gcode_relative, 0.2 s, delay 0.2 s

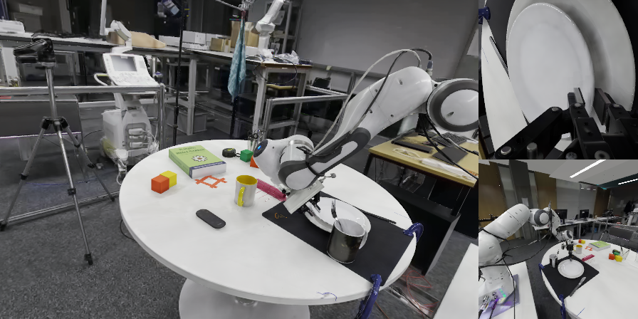R 581 32 37, -35 -63 -69, 35 60 -72, 17. Camera 172 851 560, 66 -65 -38, -66 -74 11

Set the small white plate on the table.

G91 G1 X0.5 Y1.9 Z-1.9 A0.0 B0.0 C0.0 S0.0
